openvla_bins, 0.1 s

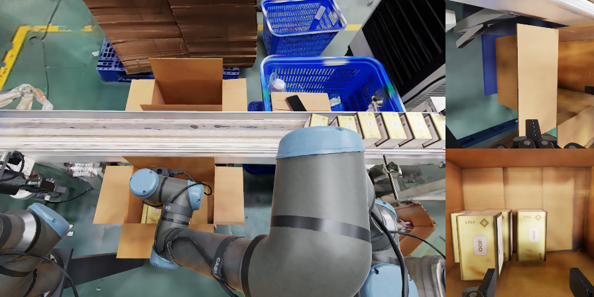R -212 216 852, 0 40 92, 100 0 0, 75. L -579 149 777, 67 30 68, 75 -26 -61, 0. Camera 802, 0 -40 -92

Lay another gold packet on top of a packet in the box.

147 118 118 128 129 130 216 128 128 128 128 128 128 0
